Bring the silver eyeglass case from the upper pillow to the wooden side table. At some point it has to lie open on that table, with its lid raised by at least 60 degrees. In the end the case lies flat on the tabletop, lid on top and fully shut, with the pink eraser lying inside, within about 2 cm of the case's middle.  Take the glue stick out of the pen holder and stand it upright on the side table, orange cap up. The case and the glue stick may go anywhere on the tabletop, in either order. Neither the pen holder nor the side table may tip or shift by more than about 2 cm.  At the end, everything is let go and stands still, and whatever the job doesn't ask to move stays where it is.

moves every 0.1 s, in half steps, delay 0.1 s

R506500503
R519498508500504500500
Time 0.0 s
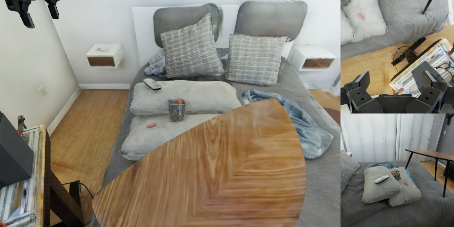C541 R412543394496600500472499404085

R542496519500506500500
R571496532498512502500
R603498552498516502500
R633506571496520502500
R660518596496524502500
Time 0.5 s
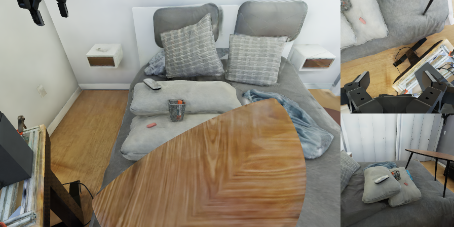C541 R420542398496600500467499405085

R684538621496528502500
R699562649496530502500
R655556624496524502500
R659580644496526502500
R659608668494528501500
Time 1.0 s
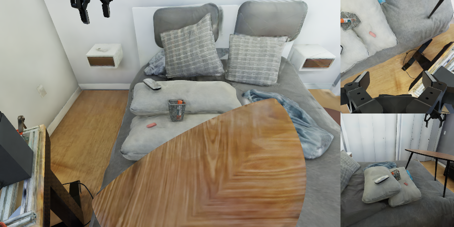C541 R446547415495600498455496411085

R623594640496522500500
R630626669494526499500
R625658697494528499500
R597634662496524500500
R594668689494526499500
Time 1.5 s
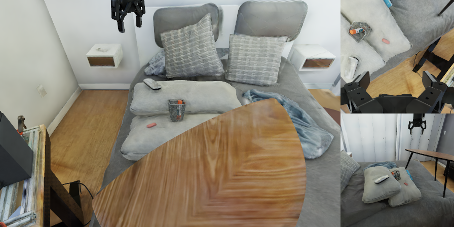C541 R467563438495600497443494418085

R563630642496520500500
R558668669496522500500
R547704694494526499500
R533672661496522500500
R521704677494524499500
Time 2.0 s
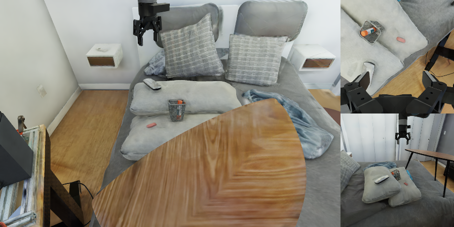C541 R478587464495600495434493426085

R508654630496518500500
R496682644496520500500
R483704653496520498500
R482668623496516500500
R470684627496518498500
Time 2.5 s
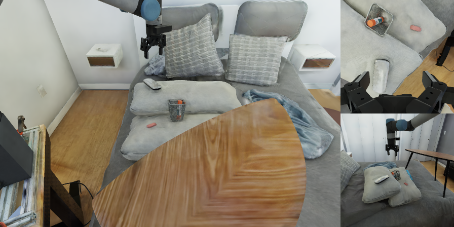C541 R480613487495600494426492434085

R461682620496518498500
R455682614496518498500
R455664598496516500500
R462628574496512500500
R471586547498508500500
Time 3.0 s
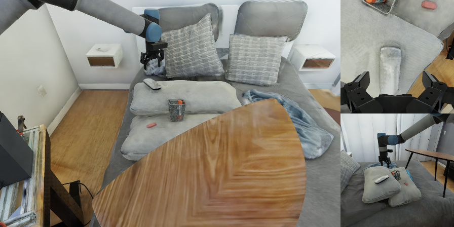C541 R475639504496600492420492441085

R481552526
R489530513
R493518505
R496510504
R496506502
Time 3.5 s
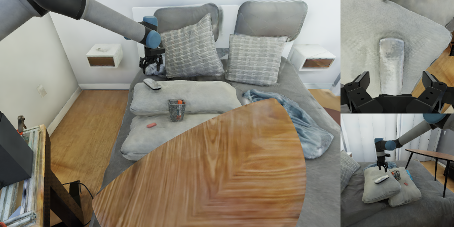C541 R472647509496600492418492443085

R498504500
hold
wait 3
R502510502498500500500
R505520507496502502500
R507528509
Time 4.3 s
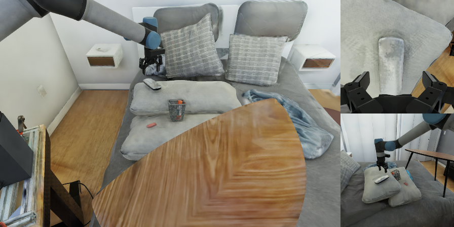C541 R472649509495600492418491443085

R507536511
R505542511496504502500
R505546509496504500500
R503544506496504500500
R504546504
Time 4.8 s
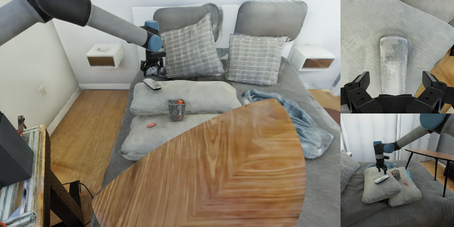C541 R473654510495599490418490444085

R502546504496504502500
R502548502
R500548502496504502500
R500538502
R498538500496502500492
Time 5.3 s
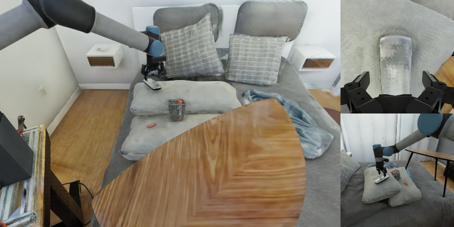C541 R474661511494599488417488446085

R498538498498502500492
R498540496498500500492
R498538496
R498532498
R498526498
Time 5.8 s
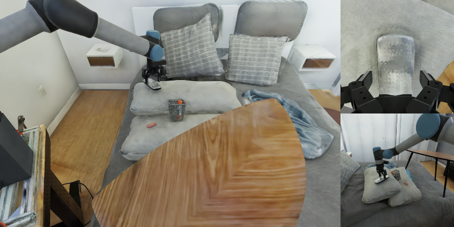C541 R473667510494599487416488447077

R498524498
R500516498500500500460
R500512500500500500460
R500506500500500500460
hold
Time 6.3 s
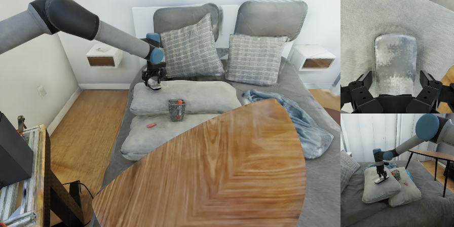C541 R473670510494599486416488447073

R502502500500500500460
R502500500500500500460
R502500500500500500460
R500500500500500500460
hold
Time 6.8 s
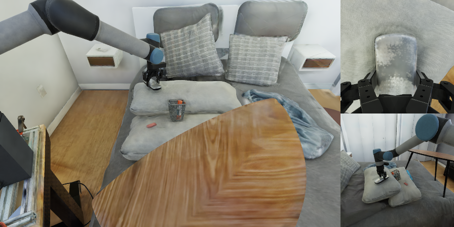C541 R473670510494599486416488447059

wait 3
R500488500
R502476502
R502476502
R502468498
R503462492
R503456488
R504458486
R505466490
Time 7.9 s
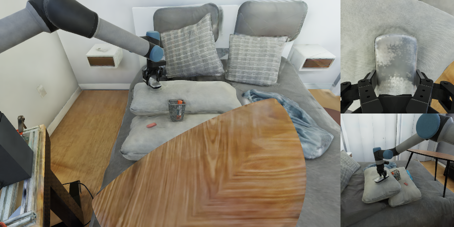C541 R473666510494599486416487447059

R505474492
R504482496
R504486498
R504490498
R504490500
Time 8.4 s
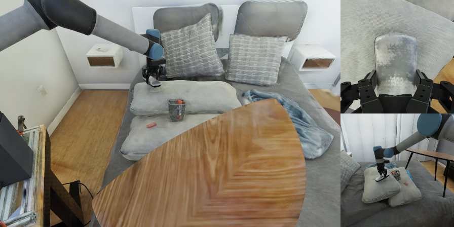C541 R473664509494599486416487447059

R504492500
R502494500
hold
hold
hold
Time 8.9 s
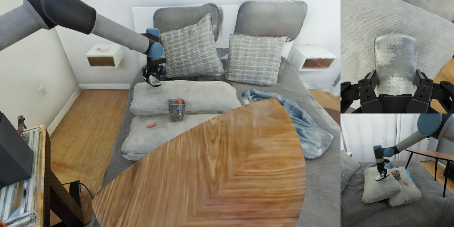C541 R474662509494599486416488447059

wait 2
R502500496
R511496489502498500490
R523486474502494502490
R539476458504490502490
R555462440504484502490
R571452419506480505490
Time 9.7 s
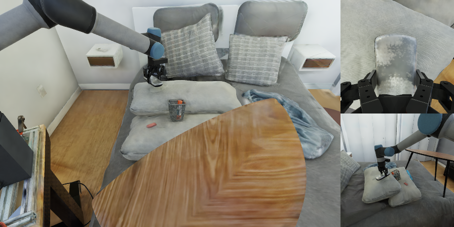C541 R476661506494599487418487445059

R583440401506474505490
R596430380507470507490
R602422360507466507490
R608414341509464507490
R608406323509460507490
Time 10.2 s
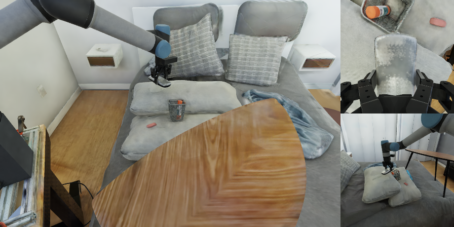C541 R489652490493599489426487434059

R608402307511458505490
R604396290511454505490
R597394277511452505490
R571418327510462503490
R564416318510462503490
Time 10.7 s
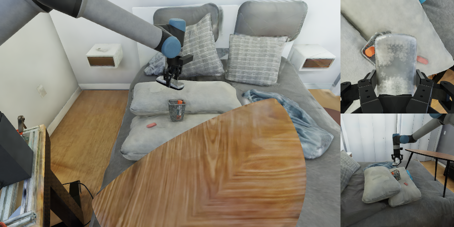C541 R505637461492599493443489419059

R557414309510460503490
R554406285512456501490
R546400264512450501490
R532422314510460501490
R523420309510460501490
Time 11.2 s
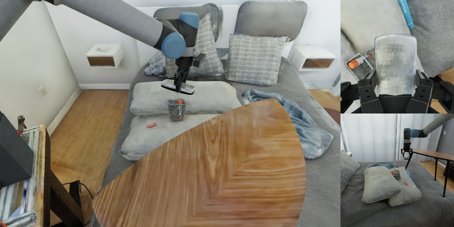C541 R514624431491600496462493408059

R513420304510458499490
R505414287510456499490
R494412276510452497490
R483412273510450497490
R474414278510452497490
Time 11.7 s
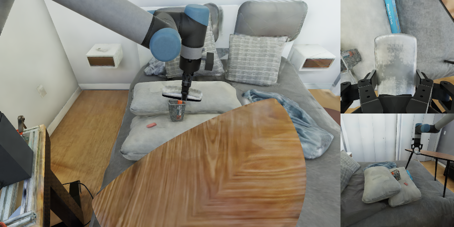C541 R516611401492600499484498401059

R465420289510452497490
R457424302509454495490
R452432318509458495490
R450438334507460495490
R450446352507464495490
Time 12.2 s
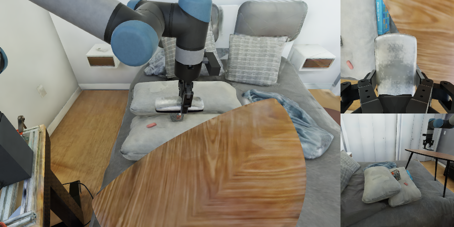C541 R511599369494600502508503400059

R452452370504468496490
R454460388504472496490
R460466409502476496490
R466474428502482496490
R475482451502486498490
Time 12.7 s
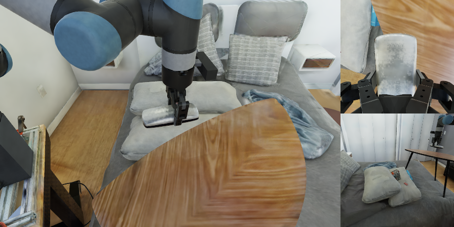C541 R504592350496600504525505403059

R485488468502492498490
R492494483
R497498492
hold
hold
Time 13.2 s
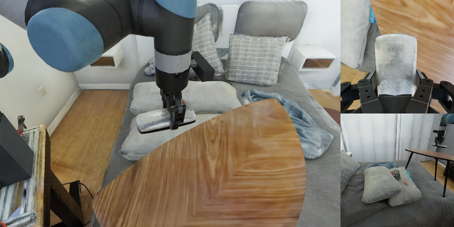C541 R502590345496600504529505404059

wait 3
R514536463
R536606393
R546642356
R540628372
R526594406
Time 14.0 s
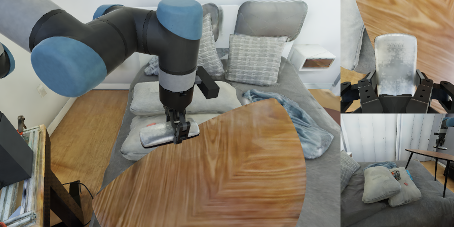C541 R505599336496600505529506405059

R514556445
R507530473
R506514487
R503508492
R502504496
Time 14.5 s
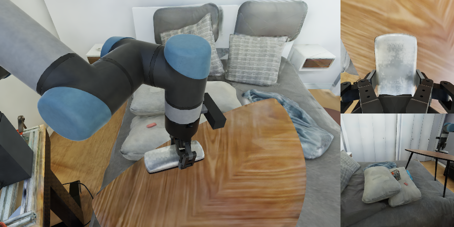C541 R507608327496600505529506405059

hold
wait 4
R506508503500500502490
R511520505500498504490
R513526506
R513534506499498506490
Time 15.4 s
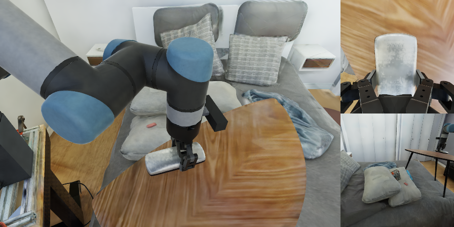C541 R508609326496600505529506405059

R511536505
R510538505
R508536505502500504490
R508532505
R506530505
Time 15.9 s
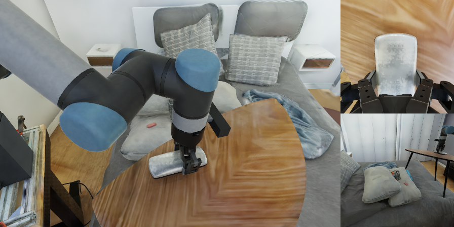C541 R510614327493600504530506405059

R504528504
R502526504
R500520504
R500518504
R500518504
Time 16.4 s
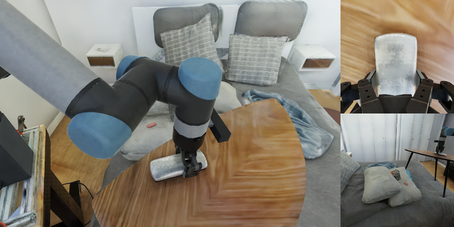C541 R510618327493600505529507405059

R497516506
R497514506500500502515
R497510506500500502515
R497508506500500502515
R498506504500500502515
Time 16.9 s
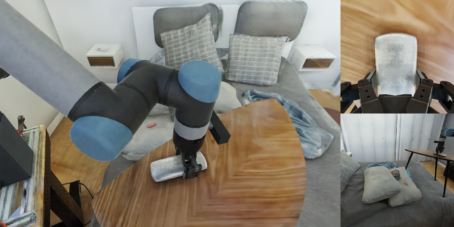C541 R510620327493600505529507405059

R500504504500498500515
R500502502
hold
hold
hold
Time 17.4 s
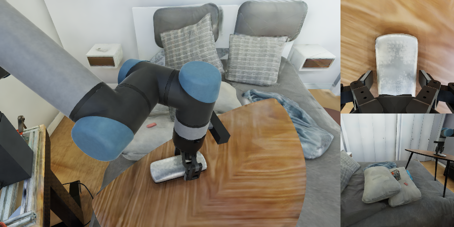C541 R510620327492600504530507405073

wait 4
R492492497500502498500
R487482494501502494500
R481472492499502492500
R483474490499502492500
R489478493499502494500
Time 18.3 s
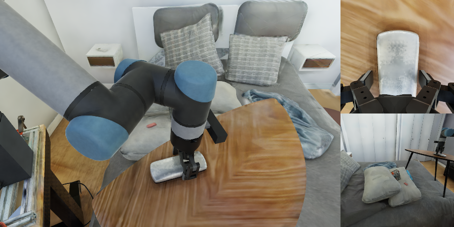C541 R509619327494600505530506405073

R495484493
R498490496
R500492496
R500492496
R500494496
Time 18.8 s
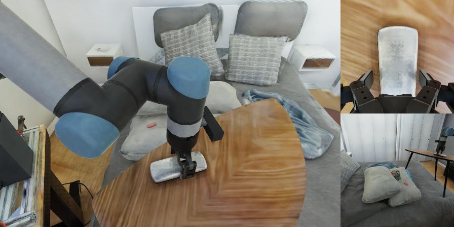C541 R507618327496600504530505405073

R500494496
hold
hold
hold
hold
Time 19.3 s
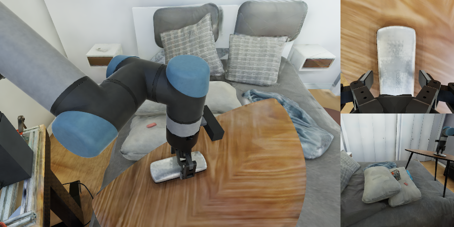C541 R507617326496600504529505405073

hold
R500502502500500500460
R500502502500500500460
R500502502500500500460
hold
R500502502500500500460
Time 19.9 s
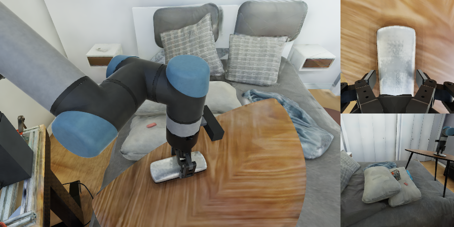C541 R507617326496600504529505404060

R500500498502500500460
R500500498502500500460
R500500498500500500460
hold
hold
